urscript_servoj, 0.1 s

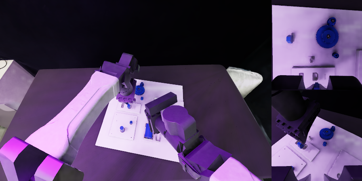R joints 27 85 43 8 3 2, 360 -79 91, 77 32 -55, 38 -92 0, 27. L joints -27 138 127 -61 2 -13, 442 9 62, 26 -17 -95, -25 -96 10, 9. Camera 210 -1 554, 52 -5 -85, -9 -100 0
servoj([0.4633, 1.4830, 0.7507, 0.1464, 0.0553, 0.0392]) # right
rq_move(162) # right
servoj([-0.4635, 2.4111, 2.2143, -1.0648, 0.0361, -0.2330]) # left
rq_move(222) # left

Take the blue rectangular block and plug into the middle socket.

rq_move(160) # right
servoj([-0.4578, 2.4356, 2.2175, -1.0396, 0.0388, -0.2236]) # left
rq_move(255) # left
